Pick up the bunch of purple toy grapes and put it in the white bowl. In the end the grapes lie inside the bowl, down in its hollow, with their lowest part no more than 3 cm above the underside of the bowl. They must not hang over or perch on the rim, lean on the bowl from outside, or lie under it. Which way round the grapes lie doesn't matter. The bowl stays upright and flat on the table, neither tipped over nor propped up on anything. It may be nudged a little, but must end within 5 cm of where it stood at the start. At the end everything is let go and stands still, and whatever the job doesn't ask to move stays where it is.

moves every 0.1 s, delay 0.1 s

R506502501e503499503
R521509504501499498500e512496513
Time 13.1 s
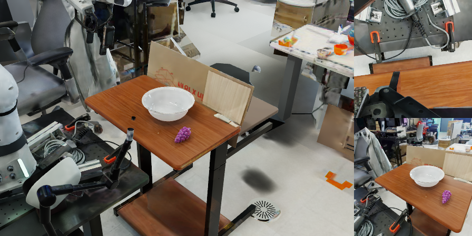C535 R434631534477597496439489579088e358544464

R545521508502497496500e526494526
R572535509502494495500e543492541
R596550506502492494500e563494554
R613565502501490493500e581499561
R587551500499492495500e566502548
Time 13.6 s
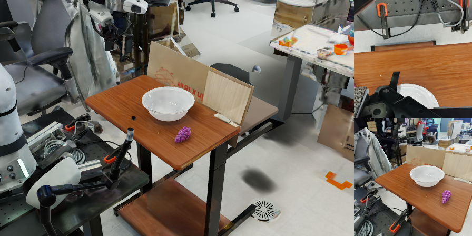C535 R453641537485599501435490576088e367543472

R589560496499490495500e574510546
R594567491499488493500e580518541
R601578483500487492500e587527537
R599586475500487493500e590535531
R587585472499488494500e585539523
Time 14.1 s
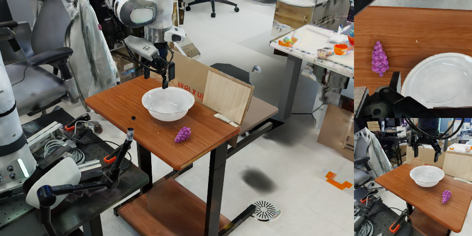C535 R487666533494600501427495568088e393546487

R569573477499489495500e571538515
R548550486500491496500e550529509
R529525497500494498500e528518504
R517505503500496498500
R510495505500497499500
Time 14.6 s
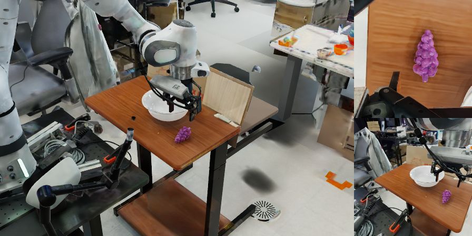C535 R506690524499600500421499561088e415557492

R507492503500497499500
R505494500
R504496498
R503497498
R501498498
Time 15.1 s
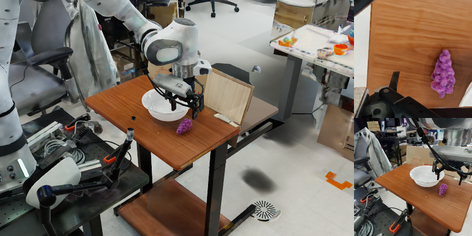C535 R508689525500600501420500559088e416558492

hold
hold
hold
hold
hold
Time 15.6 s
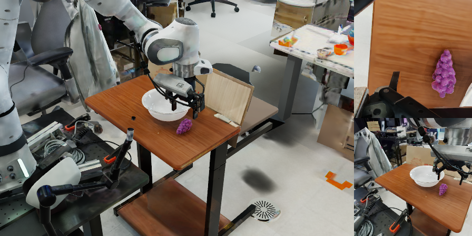C535 R508689525500600500419500559088e416558492

hold
hold
R500502501506497498469
R500505501513495497469
R501509503520492496471
R500514501523491495481
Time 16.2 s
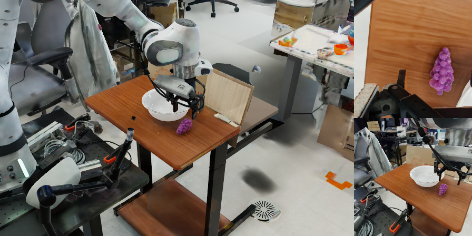C535 R509689526500600506417496555070e416558490

R499517502524491494492
R499521504525491494500
R500524507525491493500
R501526508524491493500
R503527509523492493500
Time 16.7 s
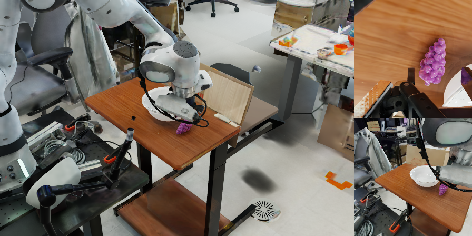C535 R508694528501592538409485539057e420560481

R503527511522492494500
R505526513518494495500
R507524514514497496500
R506519513510499497500
R505516512506500498500
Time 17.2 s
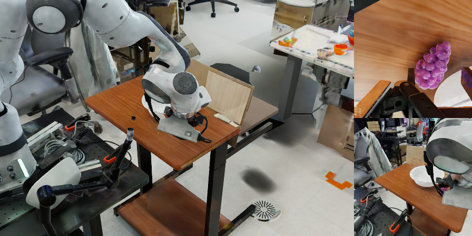C535 R508703532500580560405482524057e429567472

R504514510503501499500
R503513508
R503513507
R503513505500503499500
R503514505499503499500
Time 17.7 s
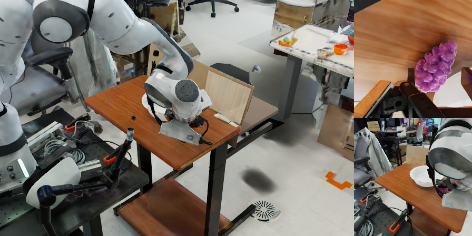C535 R508705535499578562404482522057e432570470

R503513503499503499500
R503512502499503499500
R503511501499504499500
R503510500499504499500
R502510500499503499460
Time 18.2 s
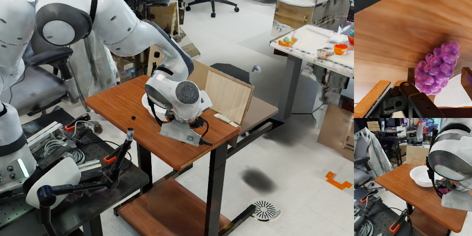C535 R508706536499578563404481522057e433572470

R502509500499503499460
R501508500499503499460
R501506500499502500460
R500504499499501500466
R499504498499500500468
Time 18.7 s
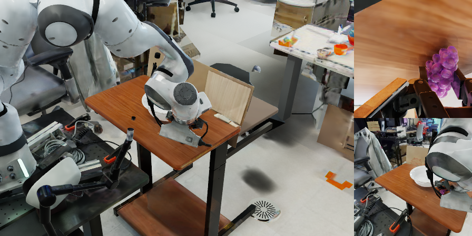C535 R509708537502578563405482525032e433572471

R499504497499500500468
R499504497499500500468
R499504497
R499504497
R500492488497500500490
R502480480495500500490
R503460476487500501490
R501440476480499502490
R496423487474499503490
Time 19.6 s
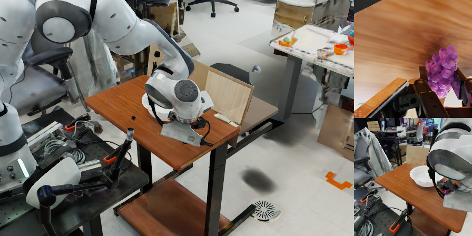C535 R512705532503581558405485526032e431570473

R490414497472500503490
R486434500479501502490
R484460496487502502490
R483485487492502503490
R485501480494501505490
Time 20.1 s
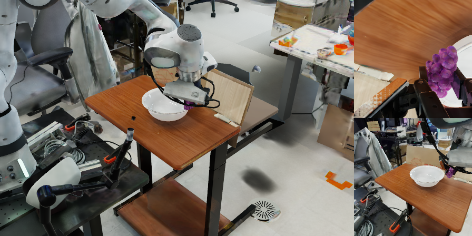C535 R513681535504592538404493528032e417557483

R487505481496501505490
R489502486497501504490
R492499491498501503490
R494496496
R496495498
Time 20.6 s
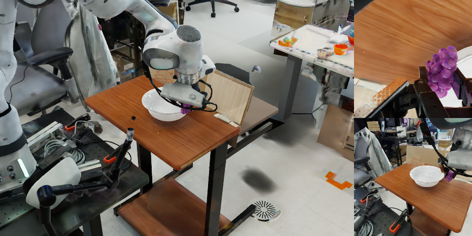C535 R511683531501594535405490529032e416556483

R498495499
R499496500
hold
hold
hold
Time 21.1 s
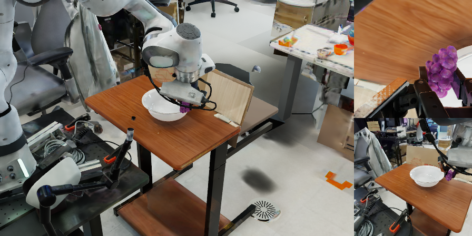C535 R510682530501594534405490530032e415556482

hold
hold
hold
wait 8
R494501513497500499490
R487501527494500500490
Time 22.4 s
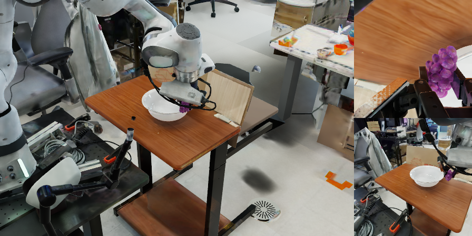C535 R510682531500594534405490529032e415556483

R486501528494500499490
R483501536494500499490
R481500537494500499490
R479500538493501499490
R484499529495501498490
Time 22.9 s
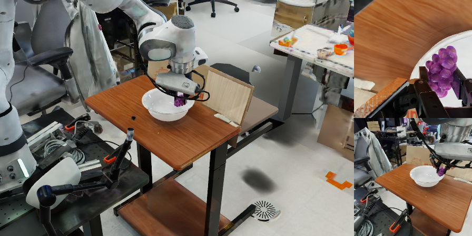C535 R504683543499596528405491529032e414556487

R483503529495501498490
R482507528494501498490
R481510532493501498490
R486509526495501499490
R489520523496501499490
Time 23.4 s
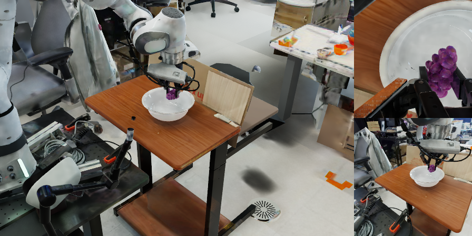C535 R496684556499598521405493529032e413556492

R494531517496501499490
R496538515496501498490
R498535513497501499490
R500532510
R504527506
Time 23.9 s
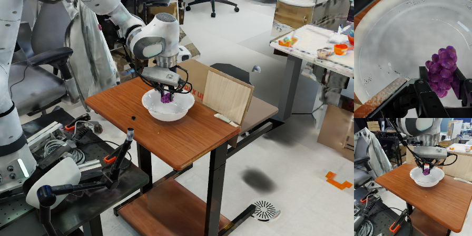C535 R491694562499599517405494530032e416559497

R507523503
R508519503
R508516503
R507513504
R506511504
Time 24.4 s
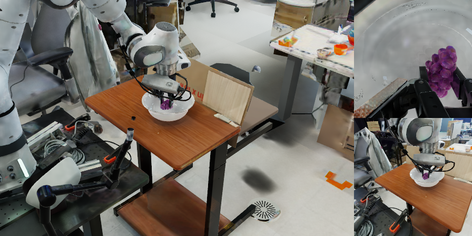C535 R491701562498599517405493530032e420563498

R506511503
R506512503
R506512502
R506510502
R506507502
